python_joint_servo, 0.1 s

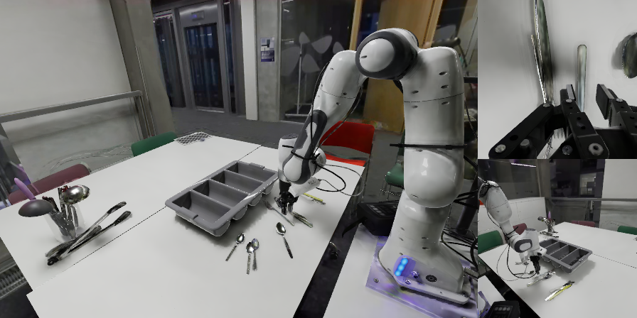R joints -5 14 -1 -150 2 165 14, 426 -46 53, 0 0 -100, 35 94 0, 30. Camera 74 717 689, 56 -71 -42, -80 -60 -6
arm.servo_j([-0.089, 0.242, -0.010, -2.622, 0.033, 2.875, 0.241])
arm.gripper.move(0.030)

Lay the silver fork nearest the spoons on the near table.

arm.servo_j([-0.091, 0.271, -0.005, -2.608, 0.035, 2.891, 0.234])
